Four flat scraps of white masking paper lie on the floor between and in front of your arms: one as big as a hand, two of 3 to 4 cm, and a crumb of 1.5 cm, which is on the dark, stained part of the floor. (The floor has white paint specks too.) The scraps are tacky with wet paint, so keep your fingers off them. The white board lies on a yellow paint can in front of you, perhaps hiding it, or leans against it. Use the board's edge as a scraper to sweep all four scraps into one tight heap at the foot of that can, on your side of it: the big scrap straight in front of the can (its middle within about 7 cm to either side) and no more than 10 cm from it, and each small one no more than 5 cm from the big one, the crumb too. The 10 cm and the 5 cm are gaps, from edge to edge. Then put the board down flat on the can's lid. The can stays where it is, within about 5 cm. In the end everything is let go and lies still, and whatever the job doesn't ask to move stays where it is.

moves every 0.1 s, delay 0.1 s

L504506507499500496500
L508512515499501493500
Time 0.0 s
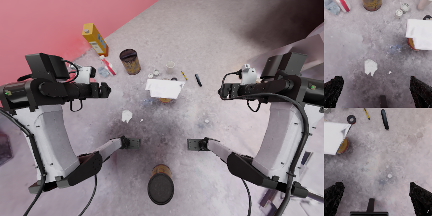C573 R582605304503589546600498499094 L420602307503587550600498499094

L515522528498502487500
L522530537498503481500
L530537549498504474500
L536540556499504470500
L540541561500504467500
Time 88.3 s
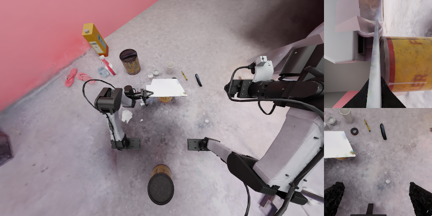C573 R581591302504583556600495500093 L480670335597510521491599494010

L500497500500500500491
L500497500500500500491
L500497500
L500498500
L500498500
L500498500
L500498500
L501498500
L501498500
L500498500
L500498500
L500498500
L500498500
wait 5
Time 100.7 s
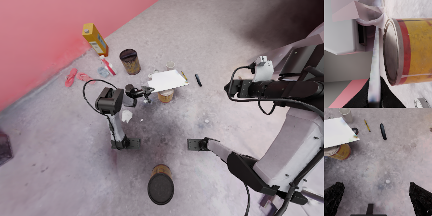C573 R581591302504583556600495499093 L482665341593511535489599498010

L483501484497501500491
L484503486
L486505486498501500491
L490511490
L493515492
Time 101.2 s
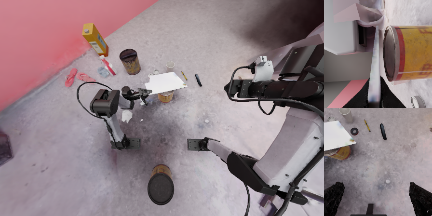C573 R581591302504583556600495499093 L477665336593511534490599495010

L495512496
L496512497
L497512498
L497513498
L497513498
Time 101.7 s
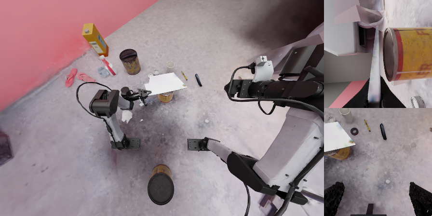C573 R581591302504583556600495499093 L476665335594511533490599497010

L497513498
L497513498
L498512498497500500491
L499507498
L500503499
hold
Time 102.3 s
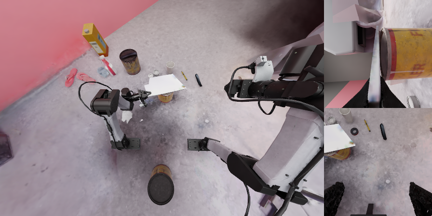C573 R581591302504583556600495499093 L475668334593512534490599494010

hold
L501503500500500500540
L500507500500500500540
L500511501499500500539
L500515501497499500513
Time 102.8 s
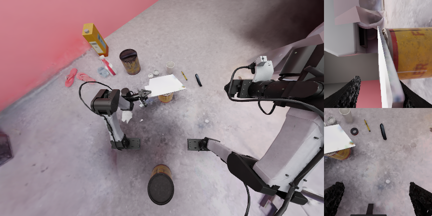C573 R581591302504583556600495499093 L475668334594510533490599498050

L502512503496499500506
L504508505496498500500
L509507508495498500500
L514508510495497500500
L515509512493497500500
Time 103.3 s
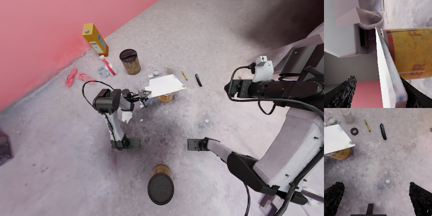C573 R581591302504583556600495499093 L476669333594509532490600501059

L516510512492496500500
L510509512492495500500
L505509511492494500500
L502509510492494500500
L502509510492494501500
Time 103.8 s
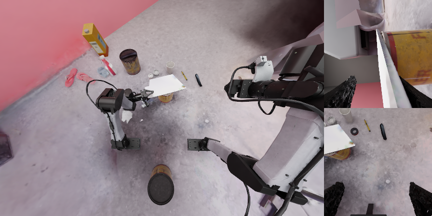C573 R581591302504583556600495499093 L480669334595508531491600502059

L502510509492495501500
L502510509492495501500
L502509507492496500500
L501509505493497500500
L500507502494498500500
